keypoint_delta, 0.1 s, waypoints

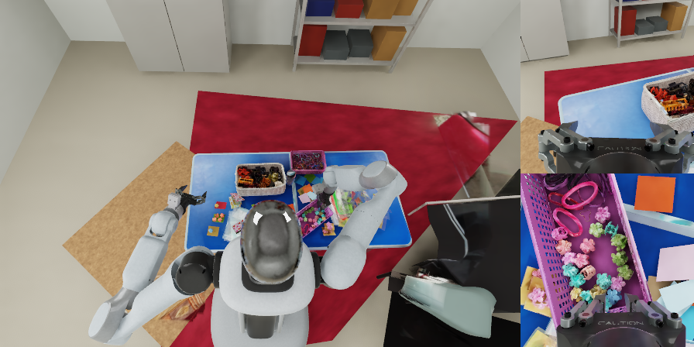R 355 1405 519, -3 99 -17, -34 15 93, 28. L -279 1190 535, 24 59 77, 95 1 -30, 101. Camera 1432, 2 89 46, 100 -2 0

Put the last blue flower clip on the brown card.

R500504497498500503501499495
